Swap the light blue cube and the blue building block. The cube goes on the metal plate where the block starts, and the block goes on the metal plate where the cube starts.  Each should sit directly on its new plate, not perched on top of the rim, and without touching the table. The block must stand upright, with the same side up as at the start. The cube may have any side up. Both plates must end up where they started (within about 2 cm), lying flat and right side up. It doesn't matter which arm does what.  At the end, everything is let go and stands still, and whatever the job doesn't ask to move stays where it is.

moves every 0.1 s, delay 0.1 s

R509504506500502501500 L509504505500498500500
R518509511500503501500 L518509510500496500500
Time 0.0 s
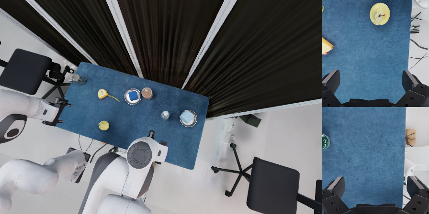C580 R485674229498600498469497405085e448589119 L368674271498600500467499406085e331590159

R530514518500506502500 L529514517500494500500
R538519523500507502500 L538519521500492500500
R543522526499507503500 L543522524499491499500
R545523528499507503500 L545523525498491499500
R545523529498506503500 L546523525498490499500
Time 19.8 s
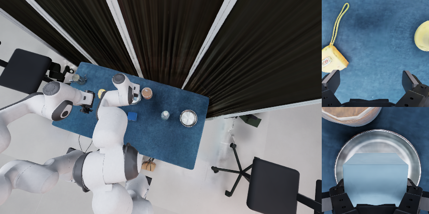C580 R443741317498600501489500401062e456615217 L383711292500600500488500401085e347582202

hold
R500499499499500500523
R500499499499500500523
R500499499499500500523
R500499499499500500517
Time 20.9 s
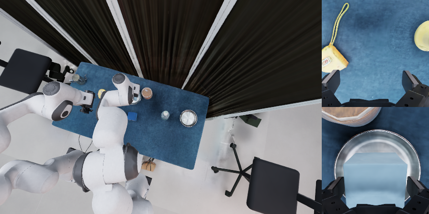C580 R443741317498600500489500401085e456615217 L383711292500600500488500401085e347582202

hold
hold
hold
R499488500
R499477500
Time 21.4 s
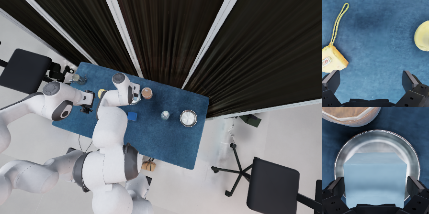C580 R443741317498600500489499401085e456614217 L383711292500600500488500401085e347582202

R500456497
R500440493
R501443480
R501453467
R501473453
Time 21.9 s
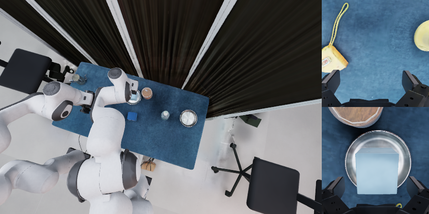C580 R443726317499600500489500401085e456608212 L383712292500600500488500401085e347582202

R502488443
R502498439
R503501440
R503503442502501500500
R503503443
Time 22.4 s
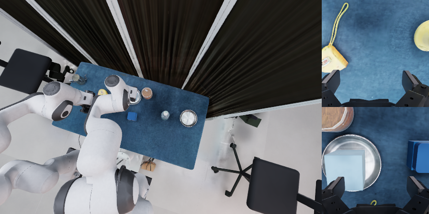C580 R443721301499600497489497401085e457598201 L383712292500600500488500401085e347582202

R502501457503501500500
R502500460503501500500
R502500464504501500500
R501501466504501500500
R501500473504502500500
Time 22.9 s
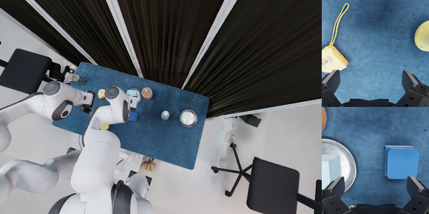C580 R444723287500600497490497401085e457593193 L383712293500600500488500401085e347582202

R501500476503502500500
R501499479503502500500
R501500481503502500500
R500500483503502501500
R500500484504502501500
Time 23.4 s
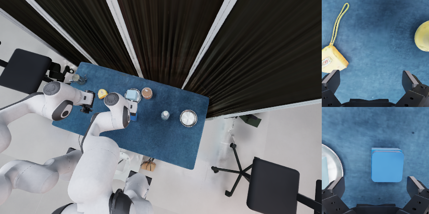C580 R444723280500600497491497400085e457590188 L383712293500600500488500401085e347582202

R500500485504502501500
R500500485503502501500
R500500486503502500500
R500499489503502500500
R500499492503502501500
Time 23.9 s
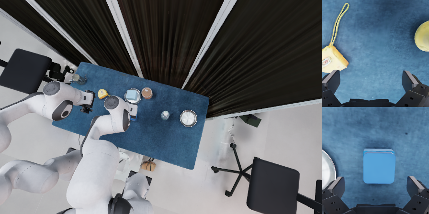C580 R444724276500600497491497400085e457589186 L383712293500600500488500401085e347582202

R500499494503502501500
R500499496504502501500
R500499496504502500500
R500499496503502500500
R500499495502502500500
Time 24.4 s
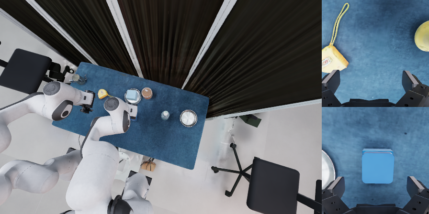C580 R444724276500600498491498400085e457589185 L383712293500600500488500401085e347582202

R500499497
hold
hold
hold
hold
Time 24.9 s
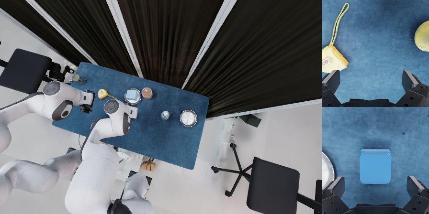C580 R445723274500600500489500401085e457588183 L383712293500600500488500401085e347582202

hold
R499514502
R499526502500501500500
R499537502
R500544502
